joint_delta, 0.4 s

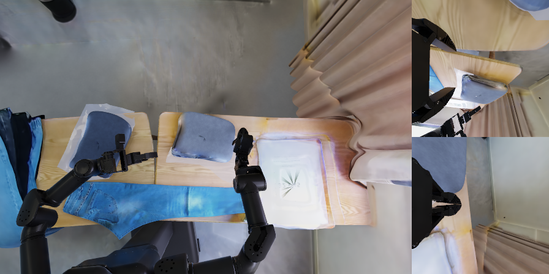R joints -27 -87 49 -87 -101 10 -16, 515 -631 69, 74 -26 -62, -34 -94 -1, 0. L joints -72 18 -82 -75 155 32 40, 461 -155 72, 2 -70 -71, 3 -71 70, 94. Camera 385 -412 1196, 12 -2 -99, -17 -99 0

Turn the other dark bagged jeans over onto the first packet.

R499557505552544497514500 L505495494512491503487501
